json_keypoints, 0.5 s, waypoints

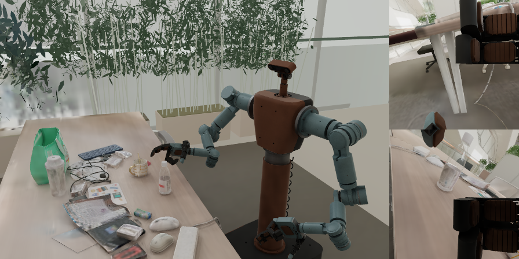R 518 -293 119, 53 69 -49, -73 67 14, 145, tips -79 -43 124, -126 -204 91, -100 -217 86, -14 -82 61, 5 -92 52. L 364 363 -104, 82 33 -47, 33 -94 -9, 147, tips -81 47 121, -118 210 87, -92 222 82, -12 82 61, 8 92 53. Base. Camera 1372 1193 927, -53 -78 -34, -83 56 0
{"right": {"points": [453.5, -375.5, 177.4, 578.0, -347.5, 107.4, 457.2, -237.9, 130.2], "thumb": [-78.5, -42.7, 123.6], "index": [-125.6, -204.1, 91.4], "middle": [-100.4, -216.9, 86.4], "ring": [-14.1, -81.5, 61.4], "little": [5.4, -91.8, 52.4]}, "left": {"points": [266.0, 323.0, -47.5, 391.8, 284.6, -111.0, 336.5, 441.2, -96.5], "thumb": [-80.8, 47.1, 120.7], "index": [-118.1, 210.4, 86.7], "middle": [-92.3, 222.1, 82.0], "ring": [-12.1, 82.4, 61.0], "little": [8.4, 91.8, 52.8]}, "base": [0.0, 0.0, 0.000]}

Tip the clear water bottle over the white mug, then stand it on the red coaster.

{"right": {"points": [453.5, -375.5, 177.4, 577.9, -347.4, 107.3, 457.1, -237.9, 130.2], "thumb": [-78.6, -42.8, 123.6], "index": [-125.6, -204.0, 91.5], "middle": [-100.6, -217.3, 86.0], "ring": [-14.2, -81.6, 61.7], "little": [5.4, -91.9, 52.7]}, "left": {"points": [265.8, 323.2, -47.3, 391.7, 284.8, -110.8, 336.4, 441.4, -96.3], "ring": [-12.1, 82.4, 61.1]}, "base": [22.8, 10.1, 0.024]}
